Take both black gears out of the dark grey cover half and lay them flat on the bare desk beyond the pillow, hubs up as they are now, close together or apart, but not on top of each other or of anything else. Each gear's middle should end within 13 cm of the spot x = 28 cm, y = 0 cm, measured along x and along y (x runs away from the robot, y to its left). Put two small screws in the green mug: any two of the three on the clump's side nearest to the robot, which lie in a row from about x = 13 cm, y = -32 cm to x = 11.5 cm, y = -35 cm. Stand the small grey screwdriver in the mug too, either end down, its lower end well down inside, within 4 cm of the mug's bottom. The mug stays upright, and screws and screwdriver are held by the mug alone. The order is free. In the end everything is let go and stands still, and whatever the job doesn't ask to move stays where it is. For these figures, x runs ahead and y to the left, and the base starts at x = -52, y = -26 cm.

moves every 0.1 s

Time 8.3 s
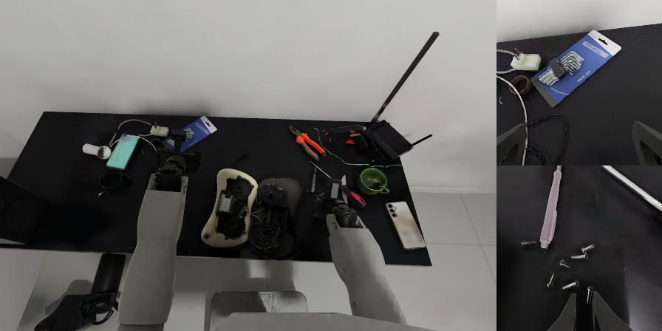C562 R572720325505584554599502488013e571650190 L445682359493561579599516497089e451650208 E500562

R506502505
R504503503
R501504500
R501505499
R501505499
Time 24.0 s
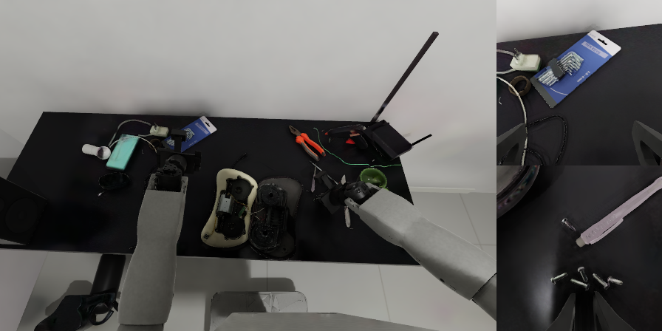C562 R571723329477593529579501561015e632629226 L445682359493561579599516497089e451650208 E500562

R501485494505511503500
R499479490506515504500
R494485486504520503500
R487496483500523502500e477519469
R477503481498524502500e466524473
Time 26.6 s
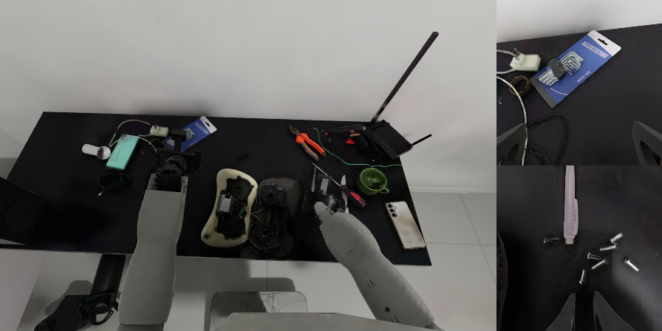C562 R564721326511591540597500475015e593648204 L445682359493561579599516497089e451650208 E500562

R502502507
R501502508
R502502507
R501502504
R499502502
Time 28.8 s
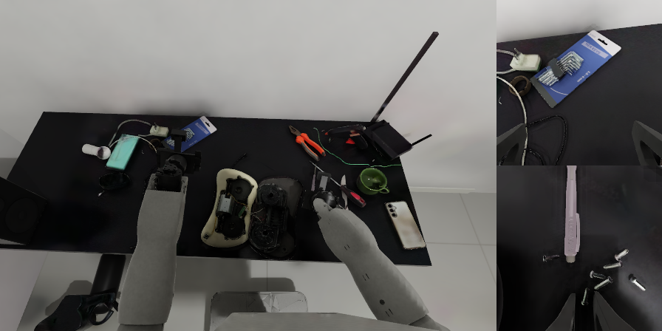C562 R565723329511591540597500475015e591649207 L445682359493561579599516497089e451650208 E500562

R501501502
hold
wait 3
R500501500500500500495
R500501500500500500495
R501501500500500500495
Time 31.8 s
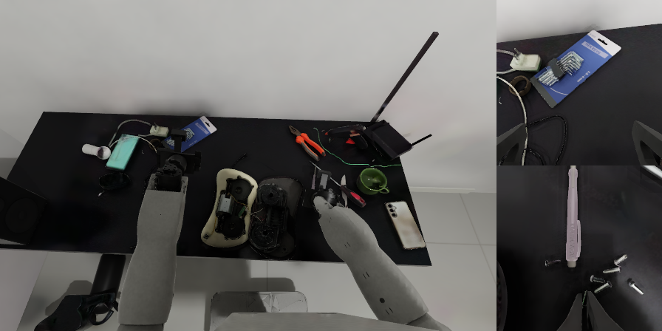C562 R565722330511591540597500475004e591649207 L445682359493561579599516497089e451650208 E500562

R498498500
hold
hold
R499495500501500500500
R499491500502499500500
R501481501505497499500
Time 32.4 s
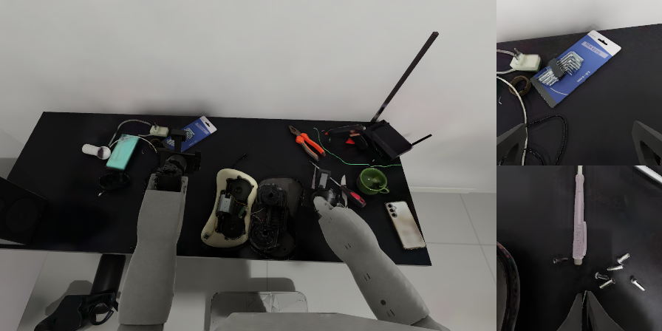C562 R564720330510590542597501476004e591649206 L445682359493561579599516497089e451650208 E500562

R505474501508496498500
R521468505509492498500
R531468508508489499500
R551470512507486497500
R564472517507485496500
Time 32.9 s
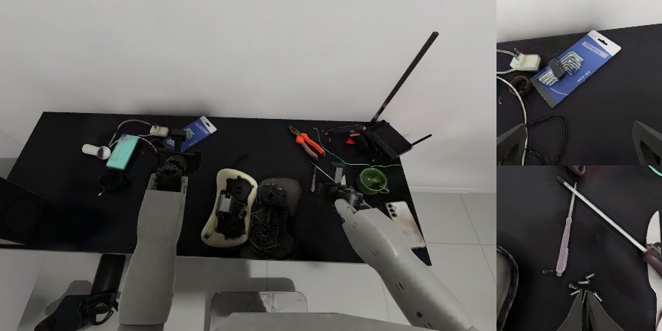C562 R574705333502584554600503492004e610643204 L445682359493561579599516497089e451650208 E500562

R569477519506482497500e583457514
R573480520506479497500e586448518
R581483524503474497500e589438530
R591487526498469496500e589429540
R595492526496468495500e580428545
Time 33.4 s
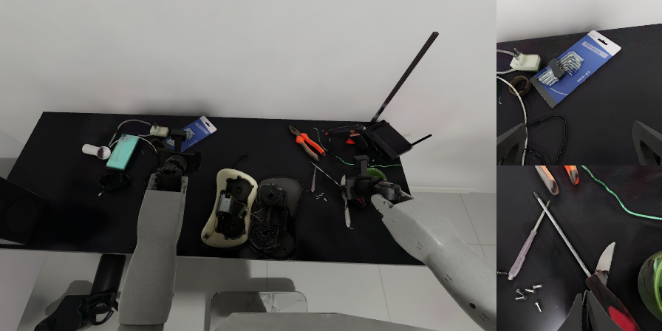C562 R590702338490582557599503514004e632631208 L445682359493561579599516497089e451650208 E500562

R598494527494468495500e570431549
R589493525495473495500e555441543
R579493521495479495500e541452535
R559490517498488495500e526468523
R534490513501496496500e512484511
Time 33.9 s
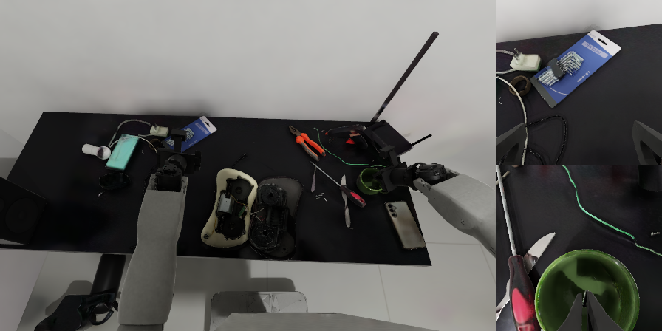C562 R618700346478586546590499544004e650612222 L445682359493561579599516497089e451650208 E500562

R506495506
R492504497
R494504497
R498501500
hold
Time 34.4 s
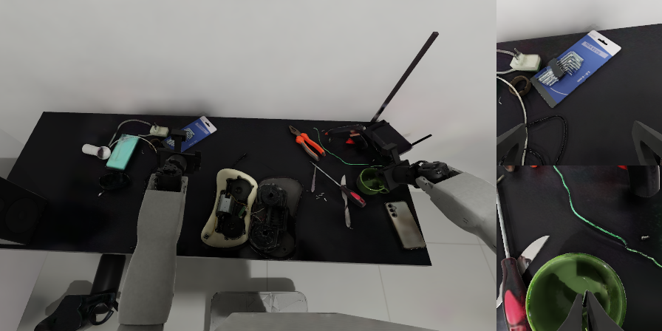C562 R618700346478586547590499544004e651612222 L445682359493561579599516497089e451650208 E500562

hold
hold
R499504500497500499500
R498509500495500498500
R496518502491500496500
R496523504488500494500
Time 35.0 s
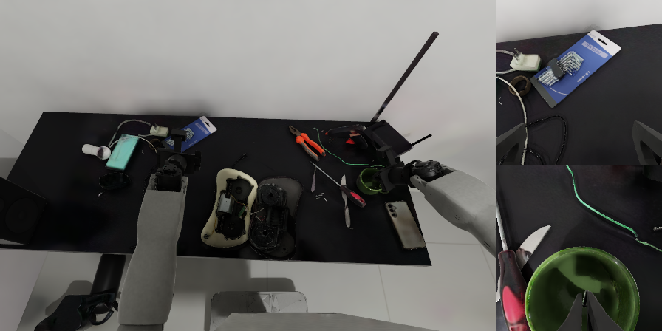C562 R617706344481591538589500545004e648614226 L445682359493561579599516497089e451650208 E500562

R495523507488501494500
R494518509491501495500
R496513508493500496500
R498512505493500497500e492500521
R500508504495501497500e497497516
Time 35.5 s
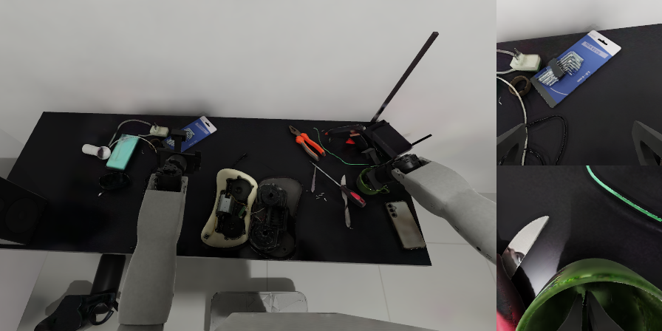C562 R614716345487597522589501546004e642617236 L445682359493561579599516497089e451650208 E500562

R502502505498501498500
R503497506
R503499503
R502500501
hold
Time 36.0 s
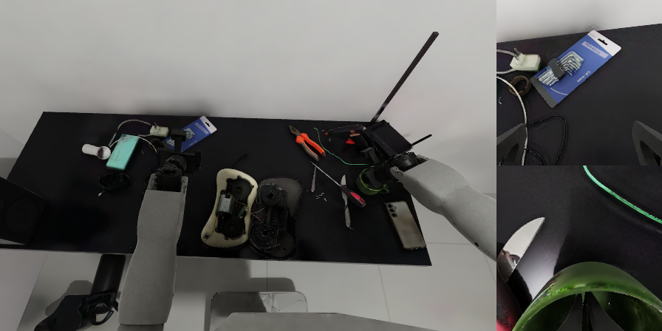C562 R615716346488597522589501545004e642617238 L445682359493561579599516497089e451650208 E500562

hold
hold
R500499501500500500514
R500499500500500500513
R500500500500500500509
hold
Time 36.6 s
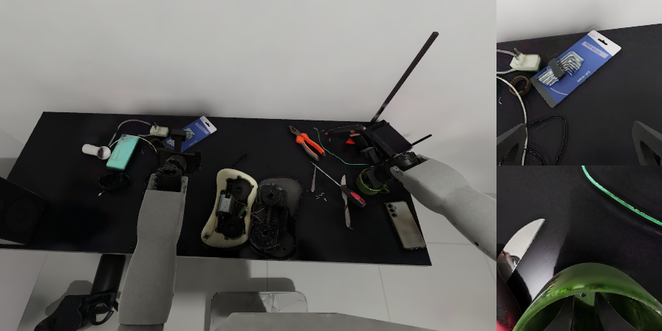C562 R615716346488597522589501545017e642617238 L445682359493561579599516497089e451650208 E500562

hold
hold
R500493500
R500485500
R501467499507500503500
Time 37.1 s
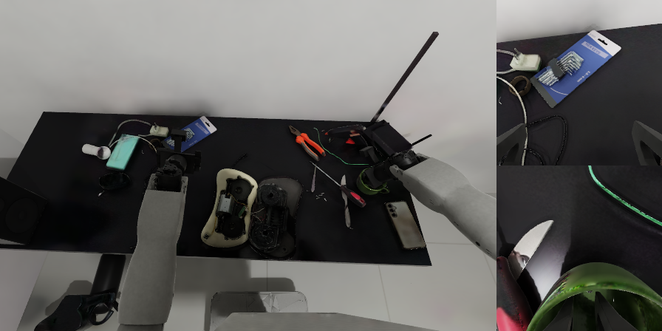C562 R612712347487596523589502545017e643615237 L445682359493561579599516497089e451650208 E500562

R505451498514500506500
R491459483516497507500
R474476468513495506500e527480462
R450500460507492505500e512493473
R434513457502489504500
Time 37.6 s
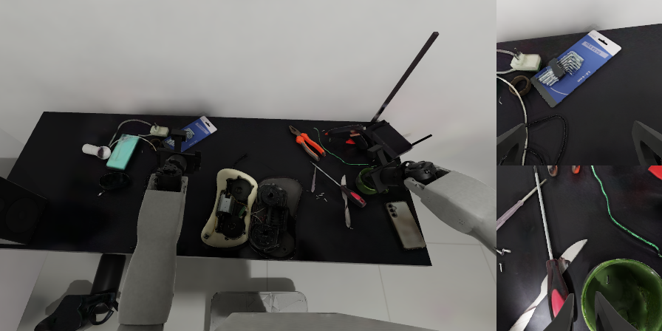C562 R602697339476588542586499551017e652609224 L445682359493561579599516497089e451650208 E500562

R437522468497491499500
R441527474492492496500
R450530483492494496500
R460527495495496497500
R479523502498498498500
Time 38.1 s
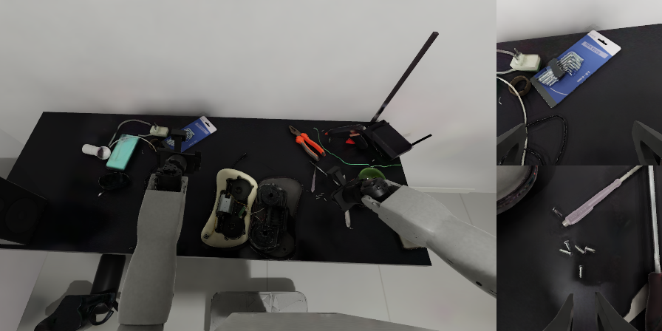C562 R577712327476593529580501561017e643619226 L445682359493561579599516497089e451650208 E500562

R491518505
R497513505e496501510
R498511504e498499510
R497507505
R498505506
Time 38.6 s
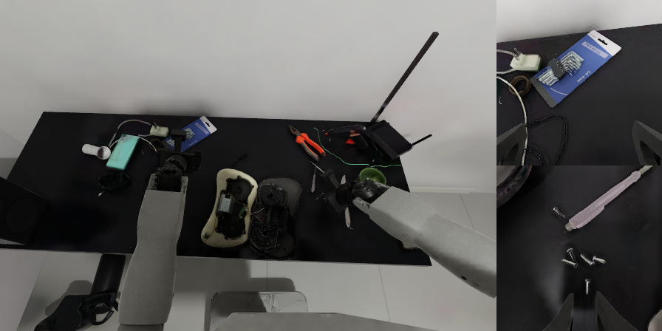C562 R576718328477593528579501561017e640621229 L445682359493561579599516497089e451650208 E500562

R499504503
R497501502
hold
hold
hold
R499502502
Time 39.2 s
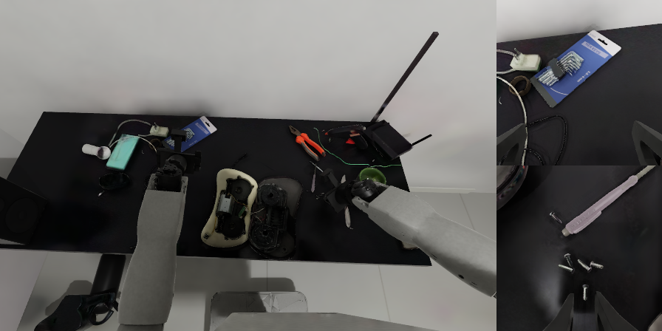C562 R575719329477593529580501561017e639622230 L445682359493561579599516497089e451650208 E500562

R498504503
R497505504
R496505504
R496505504
R497505504e499498508
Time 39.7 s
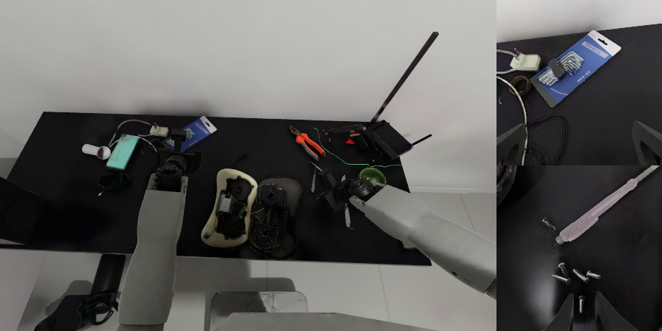C562 R574721331478593530580500561017e638623232 L445682359493561579599516497089e451650208 E500562

R498504502e501497507
R500501503
R503499505
R503501503
R501501501
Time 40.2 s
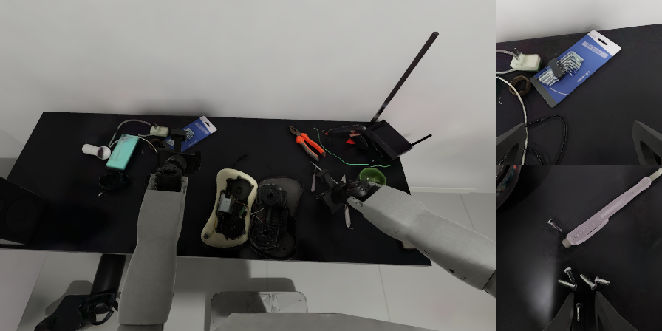C562 R573723331477593529579501561017e637622234 L445682359493561579599516497089e451650208 E500562

R501502501
R501502501e503496505
R501502501e503495505
R500500500
R500500500
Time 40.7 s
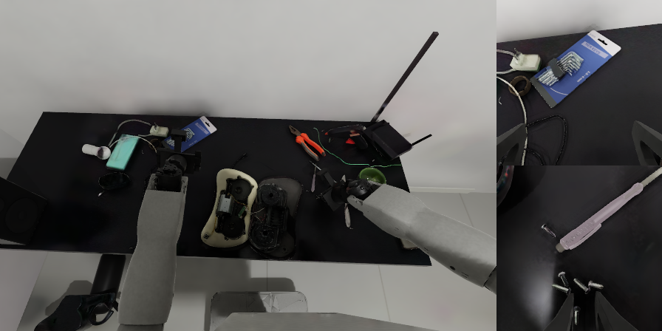C562 R574723332477593530579500561017e638621235 L445682359493561579599516497089e451650208 E500562

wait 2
R500500498
R500499497
R500500496
R500501495
R501502496
R502502497e503496504
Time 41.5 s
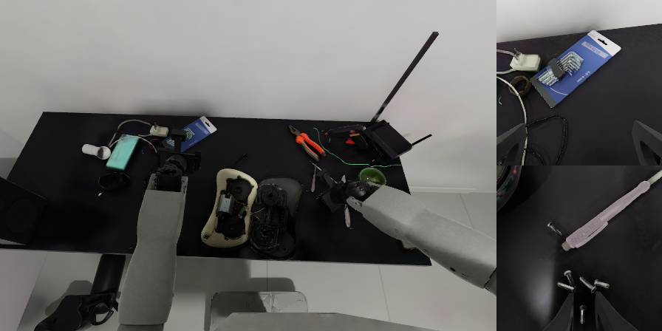C562 R573723331477593530580500561017e638621235 L445682359493561579599516497089e451650208 E500562

R502502498e503496504
R501502497
R502501500
hold
R501501499
hold
R502501499500500500495
R502501498500500500495
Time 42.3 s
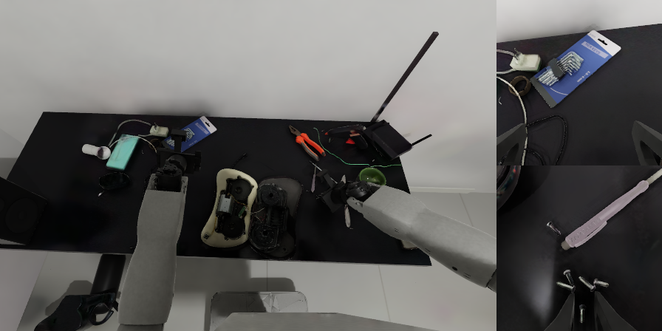C562 R573723331477592530579500561014e639620235 L445682359493561579599516497089e451650208 E500562

R501501499500500500495
R501501499500500500495
R501501499500500500495
R502501499500500500495
R502501500500500499495
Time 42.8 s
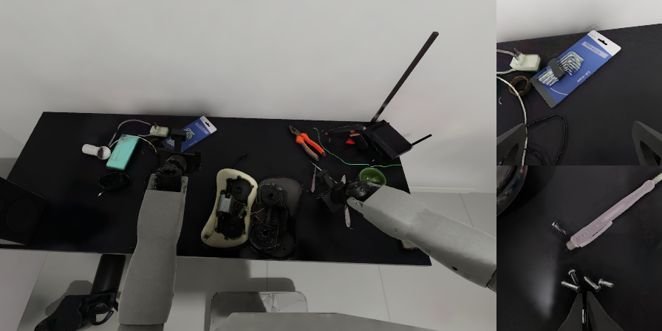C562 R572723331476592529579502561004e639620235 L445682359493561579599516497089e451650208 E500562

R502501500
R502501500
hold
R502501500500500500508
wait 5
R500499499
hold
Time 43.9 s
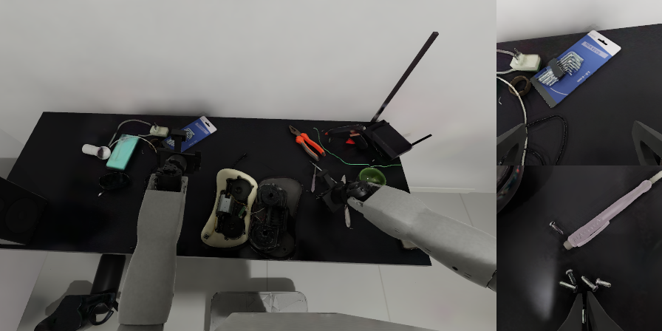C562 R573723331476592530579501561004e639620235 L445682359493561579599516497089e451650208 E500562

R500497499
R499496499
R498495499
R496494500
R495494500e503496504
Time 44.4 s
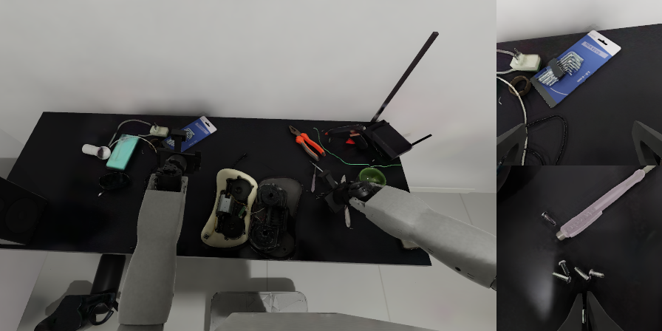C562 R575723330478593529580500561004e640620235 L445682359493561579599516497089e451650208 E500562

R495495501e502496504
R495496501
R495494504
R495495503
R494495503
R496497502
